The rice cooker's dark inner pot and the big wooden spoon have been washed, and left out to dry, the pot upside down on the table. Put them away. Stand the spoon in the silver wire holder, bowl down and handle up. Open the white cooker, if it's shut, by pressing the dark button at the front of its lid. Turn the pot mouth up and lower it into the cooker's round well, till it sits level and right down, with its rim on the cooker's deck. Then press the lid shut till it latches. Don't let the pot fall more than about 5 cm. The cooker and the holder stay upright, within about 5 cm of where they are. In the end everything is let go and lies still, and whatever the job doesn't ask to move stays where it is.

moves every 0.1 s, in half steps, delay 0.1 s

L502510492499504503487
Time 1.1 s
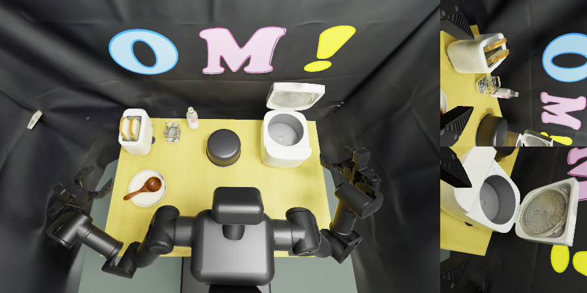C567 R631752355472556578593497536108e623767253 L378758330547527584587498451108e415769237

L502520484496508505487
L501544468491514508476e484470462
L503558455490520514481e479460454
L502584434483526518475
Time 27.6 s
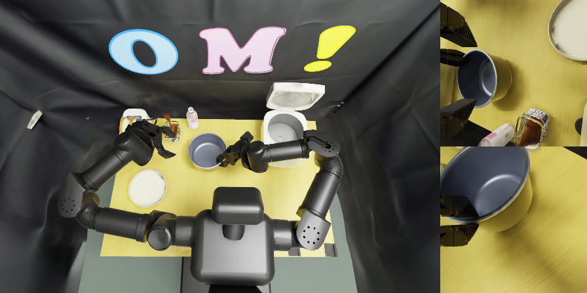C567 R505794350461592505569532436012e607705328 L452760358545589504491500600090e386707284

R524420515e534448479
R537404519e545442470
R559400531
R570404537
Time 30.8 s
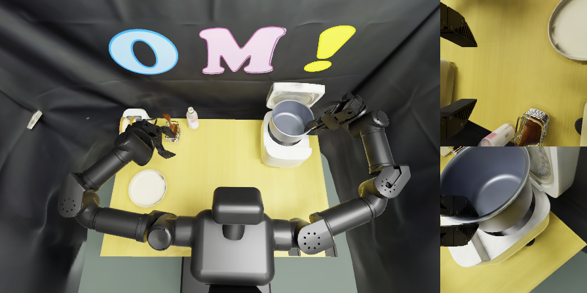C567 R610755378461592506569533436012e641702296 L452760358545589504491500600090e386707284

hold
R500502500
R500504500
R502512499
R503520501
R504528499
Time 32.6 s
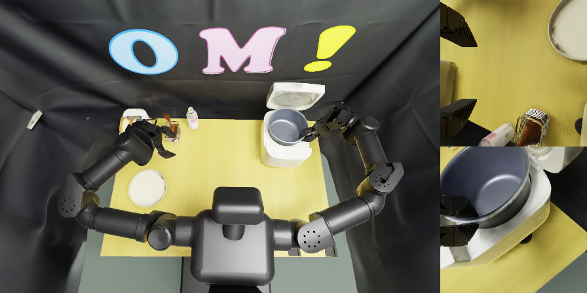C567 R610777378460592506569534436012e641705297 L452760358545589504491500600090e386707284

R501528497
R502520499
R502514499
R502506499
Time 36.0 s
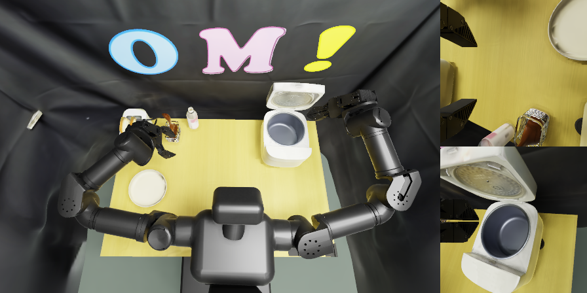C567 R606729390460587530497531405000e642693292 L452760358545589504491500600090e386707284

R483410572497560521500
R502436590494566528500
R507450604495568532500
R515472610493568533500
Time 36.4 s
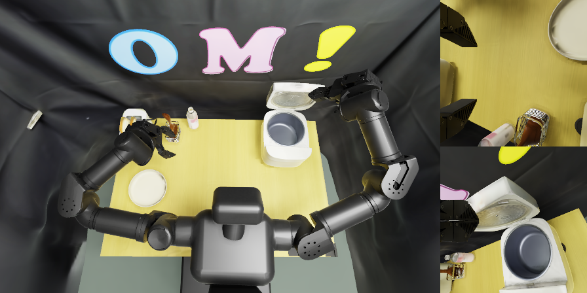C567 R606714408462580546448522418000e632684302 L452760358545589504491500600090e386707284

R517482612493564533500
R514506594496554529500
R508524577497546524500
R506542549495532518500
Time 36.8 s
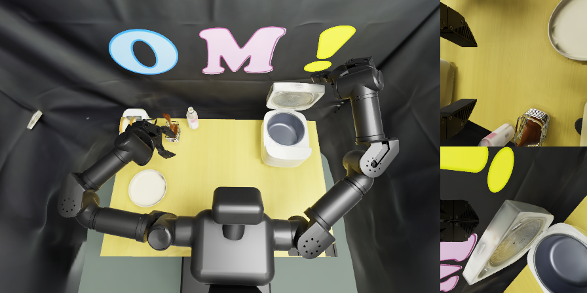C567 R610714428468574559416506446000e619682315 L452760358545589504491500600090e386707284

R498548533497520514500
R501542516498514508500
R499530506498506504500
R498514501
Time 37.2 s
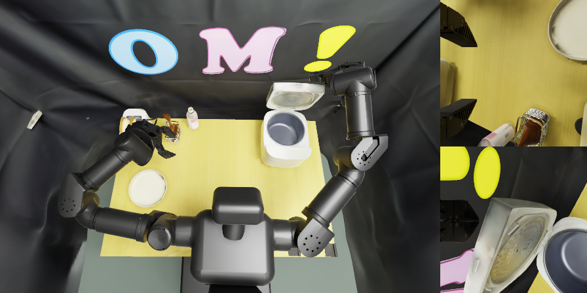C567 R609722432469573561411500455000e615685320 L452760358545589504491500600090e386707284

R501506502
hold
hold
hold
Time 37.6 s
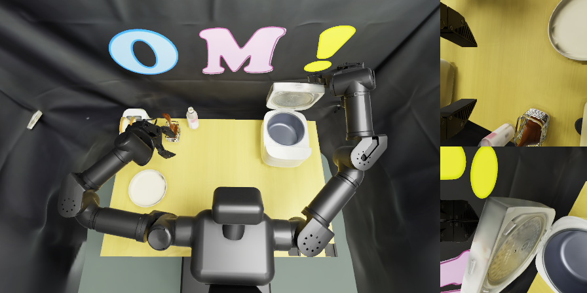C567 R610723432470574561411500455000e617686319 L452760358545589504491500600090e386707284

hold
R499500491
R497502481
R498504458
R496506440
R496514418
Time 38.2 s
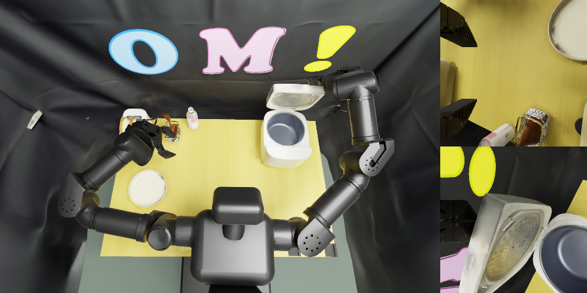C567 R609723425470573561410500455000e625688313 L452760358545589504491500600090e386707284

R494520408
R495530398
R492536395
R495550395
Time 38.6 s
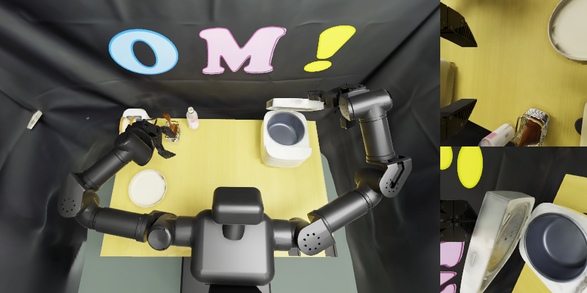C567 R607728406469573561411500455000e638695298 L452760358545589504491500600090e386707284

R496560400
R498576410
R498584417
R498596429
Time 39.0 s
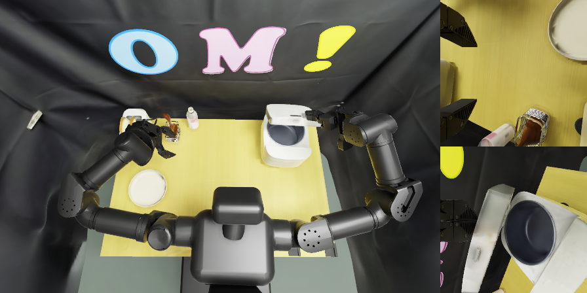C567 R606741388469572562411500455000e647702281 L452760358545589504491500600090e386707284

R498604436
R497604449
R498598458
R500582471
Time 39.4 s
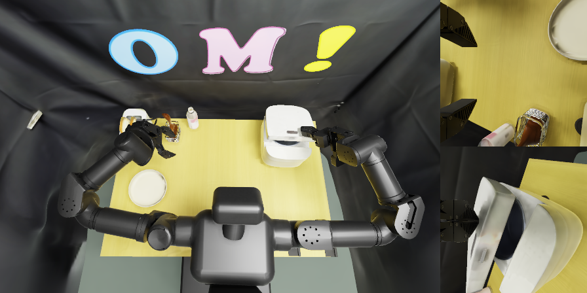C567 R605759379469572562411500455000e650706269 L452760358545589504491500600090e386707284

R503570479
R501554487
R501548487
R501548483
